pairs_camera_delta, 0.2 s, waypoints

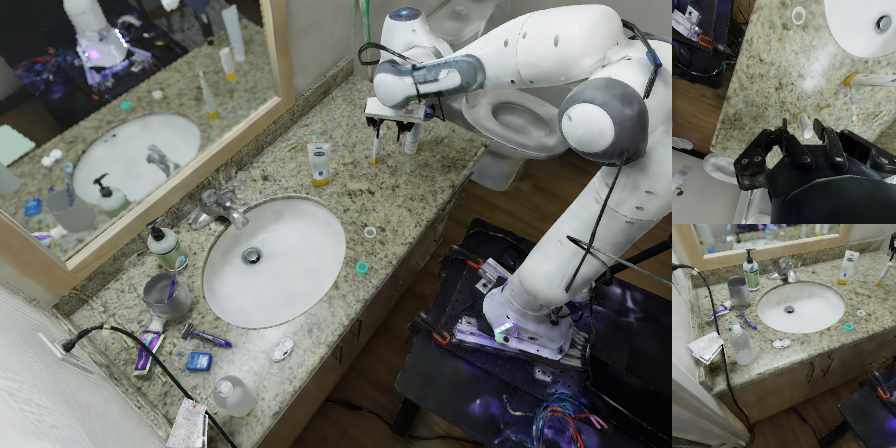R 143 -242 1120, 1 54 84, -98 -16 12, 52. Camera 974, 0 -53 -85

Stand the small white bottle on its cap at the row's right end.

position x=-12 y=-16 z=+19 rotation rx=+0.0 ry=+2.5 rz=+4.9 grip=+1
